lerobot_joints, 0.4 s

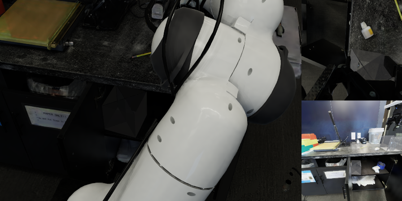R joints -40 35 47 -83 -20 115 88, 725 -28 601, 12 14 -98, 98 15 14, 69. Camera -192 -103 1228, 68 18 -71, 26 -97 0
{"j1.pos": -40.0, "j2.pos": 35.1, "j3.pos": 46.9, "j4.pos": -82.6, "j5.pos": -19.6, "j6.pos": 114.9, "j7.pos": 87.7, "grip.pos": 78}

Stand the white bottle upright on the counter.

{"j1.pos": -29.3, "j2.pos": 29.8, "j3.pos": 41.1, "j4.pos": -91.8, "j5.pos": -38.4, "j6.pos": 124.4, "j7.pos": 94.6, "grip.pos": 77}
